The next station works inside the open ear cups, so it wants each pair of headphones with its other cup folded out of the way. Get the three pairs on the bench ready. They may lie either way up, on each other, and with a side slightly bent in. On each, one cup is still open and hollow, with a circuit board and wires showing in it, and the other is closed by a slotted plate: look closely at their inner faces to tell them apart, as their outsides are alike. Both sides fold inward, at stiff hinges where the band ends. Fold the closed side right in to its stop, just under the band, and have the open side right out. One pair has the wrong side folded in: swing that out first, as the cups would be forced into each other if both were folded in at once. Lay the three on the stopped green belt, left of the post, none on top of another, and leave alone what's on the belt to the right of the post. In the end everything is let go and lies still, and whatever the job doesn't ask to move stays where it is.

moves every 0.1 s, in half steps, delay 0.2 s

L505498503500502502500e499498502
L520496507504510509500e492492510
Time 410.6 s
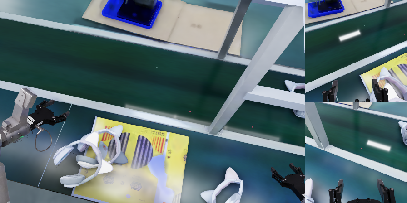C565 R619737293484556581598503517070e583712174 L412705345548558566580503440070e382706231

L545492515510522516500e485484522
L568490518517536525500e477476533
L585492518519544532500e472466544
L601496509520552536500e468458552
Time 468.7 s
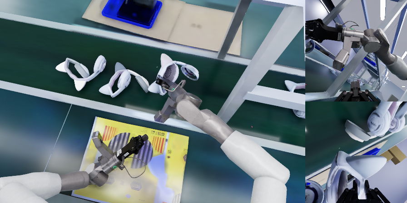C565 R505730389468557576414449503013e578681278 L492728324579460546510434426000e384701271

R560588483491472451490e494500501
R565578481489476455490e494500501
R563564482488482462490e496500501
R556550484490488469490e496500501
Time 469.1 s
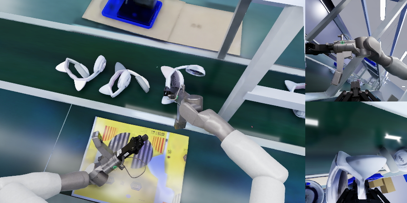C565 R516749385475571566403483482013e577681278 L492728324579460546510434426000e384701271

R542534487492492477490e496500501
R525518494497496486490e498500500
R508506500e498498500
hold
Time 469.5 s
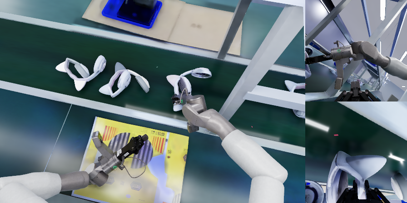C565 R526758381485579559403501474013e576681279 L492728324579460546510434426000e384701271

R499498504
R501496504
R500496502
hold
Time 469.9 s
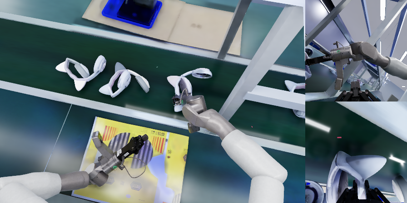C565 R526759381486580559404502474013e576681279 L492728324579460546510434426000e384701271

hold
hold
R500512502 L500500500500500498540
R499524502 L500500500500500498540
R495534497 L502500500500500500540
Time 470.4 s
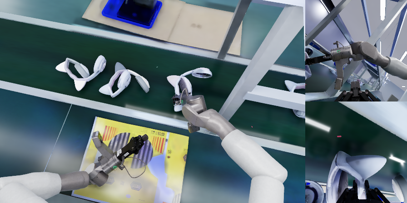C565 R526759382486579559404502474013e576681279 L492728324579460546510434426004e384701271

R493532496 L502500500500500500540
R495520497498498500518 L501498498500500500530
R497510497498498500518 L500498498500500500517
R499508494500500500514 L500500500500500500505
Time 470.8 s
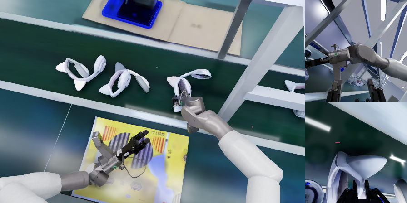C565 R526763382486579559404502474014e574683279 L492728324579460547510434426059e384701271

R497506495
R499508494
R499506496
R500504498
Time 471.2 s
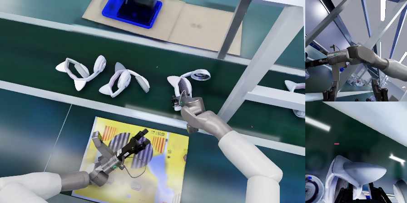C565 R526764382485579560404502473030e574683279 L492728324579460546510434426069e384701271

R501456489 L488468503
R503408481 L477436506
R503392487 L473424507
R504408491 L477430506
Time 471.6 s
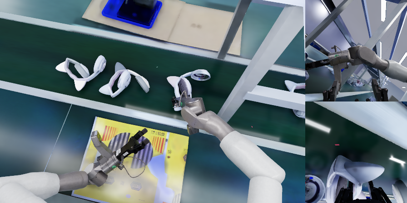C565 R526760380486580558404502474030e576682278 L491724324579460547510433426069e382698271

R503422489500498502540 L479436505
R503420489500498502540 L479436507
R503448497502500500528 L487460505
R500478502502500500509 L495484503
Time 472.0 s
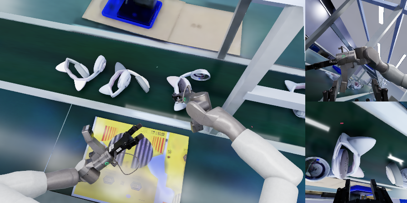C565 R527743377485580558404501473052e584675277 L486711325579460547510433426069e376688270

hold
hold
hold
hold
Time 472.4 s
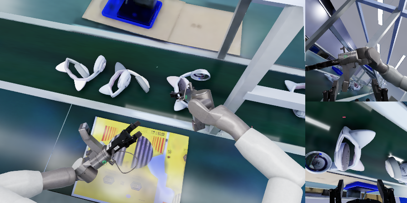C565 R527738377485580559404502473070e585673276 L485708325579460546510434426069e375685269

hold
hold
hold
hold
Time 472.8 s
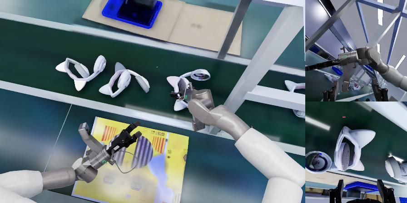C565 R527738377485579559404502473070e585673276 L485708325579460547510434426069e375685269

hold
hold
hold
hold
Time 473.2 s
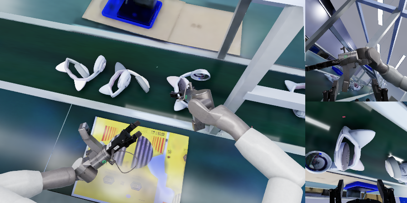C565 R527738377485579559404502473070e585673276 L485708326579460547510434426069e375685269

hold
hold
hold
hold
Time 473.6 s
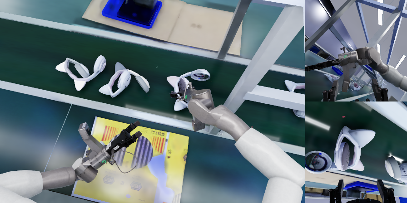C565 R527738377485579559404502473070e585673276 L485708326579460547510434426069e375685269

done
